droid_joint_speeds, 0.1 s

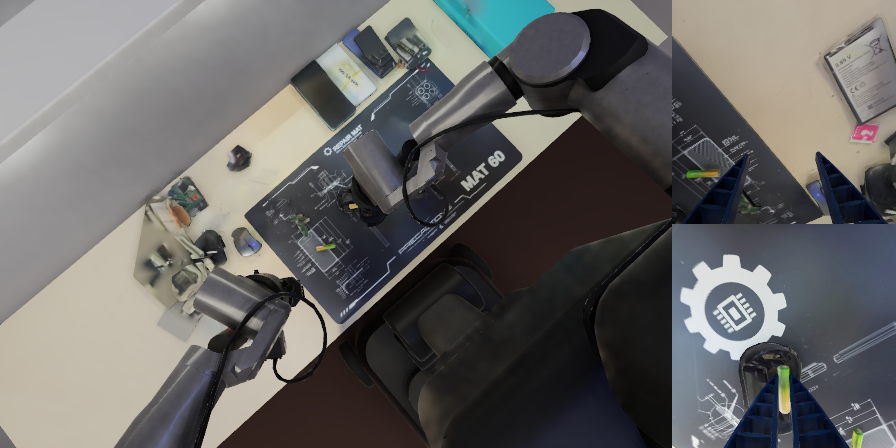R joints -77 -27 98 -85 110 -59 -65, 314 -17 29, 2 2 -100, -86 51 -1, 9. L joints -66 71 -91 -115 -113 -56 54, 290 249 82, 0 0 -100, 51 86 0, 57. Camera 246 111 883, 8 -6 -99, -64 -76 -1

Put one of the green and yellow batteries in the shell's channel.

[0.02, 0.03, 0.00, 0.04, 0.01, 0.01, -0.02, 0.98, 0.00, 0.00, 0.00, 0.00, 0.00, 0.00, 0.00, 0.42]
